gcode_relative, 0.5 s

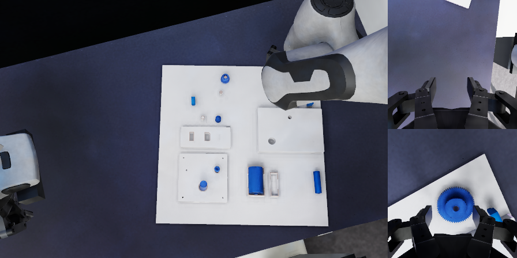R 484 -308 47, 0 0 -100, -73 -69 0, 58. L 326 257 304, -3 -1 -100, -100 -1 3, 44. Camera 166 19 990, 27 -8 -96, -28 -96 0

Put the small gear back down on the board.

T1 G91 G1 X45.2 Y104.3 Z5.1 A-0.1 B-0.1 C16.4 S39.7
T2 G91 G1 X0.0 Y0.0 Z0.0 A0.0 B0.0 C0.0 S44.5
